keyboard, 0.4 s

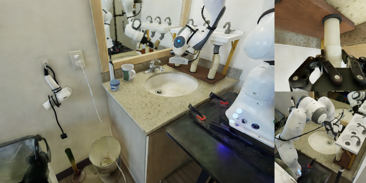R 347 365 1109, 28 50 82, -95 1 32, 49. Camera 489, -1 55 84, 100 1 0

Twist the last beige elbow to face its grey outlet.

> z13
